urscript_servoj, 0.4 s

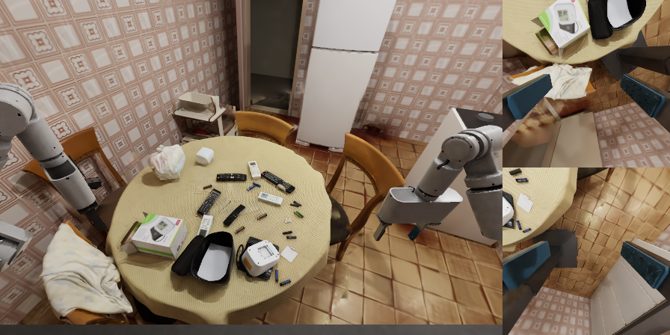R joints -50 57 78 -100 45 132 21, 403 -425 299, -2 -1 -100, 0 -100 1, 94. L joints -141 -66 124 -107 -64 132 -16, 405 423 397, -7 -2 -100, -65 -76 6, 94. Torso joints 425. Base. Camera 56 -1 879, 75 0 -66, 0 -100 0
servoj([-0.8685, 0.9922, 1.3554, -1.7440, 0.7935, 2.2965, 0.3602]) # right
rq_move(0) # right
servoj([-2.4672, -1.1468, 2.1619, -1.8711, -1.1168, 2.3044, -0.2766]) # left
rq_move(0) # left
set_torso([0.425])
set_base([0.000, 0.000, 0.0000])

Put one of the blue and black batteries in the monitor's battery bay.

set_base([0.017, -0.010, 0.0189])
